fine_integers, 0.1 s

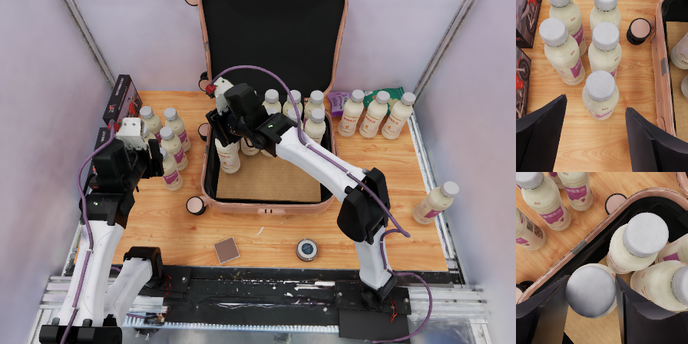R 365 140 249, 54 66 -52, 78 -63 0, 40. L 264 322 247, 92 5 -39, 6 -100 -1, 57. Camera -189 -25 961, 51 6 -86, 10 -100 -2
36504,13985,24930,-21890,-10457,-12304,4020,26403,32232,24699,-25872,-660,-17161,5662

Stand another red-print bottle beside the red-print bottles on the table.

36244,12523,37810,-20230,-9488,-14227,2390,26398,32242,24675,-25874,-670,-17154,5650
